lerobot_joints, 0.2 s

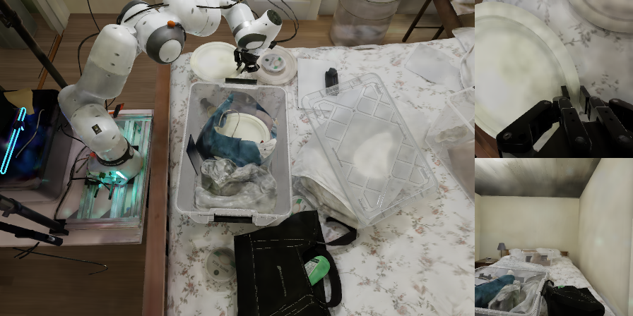R joints 38 44 -3 -87 24 116 148, 487 443 127, -36 14 -92, 76 -54 -37, 19. Camera 442 -548 1196, 1 45 -89, 100 -4 0
{"j1.pos": 37.8, "j2.pos": 44.2, "j3.pos": -2.5, "j4.pos": -86.6, "j5.pos": 23.7, "j6.pos": 116.4, "j7.pos": 148.1, "grip.pos": 22}

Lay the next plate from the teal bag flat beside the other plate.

{"j1.pos": 38.2, "j2.pos": 48.7, "j3.pos": -2.4, "j4.pos": -85.6, "j5.pos": 24.1, "j6.pos": 120.6, "j7.pos": 146.6, "grip.pos": 0}
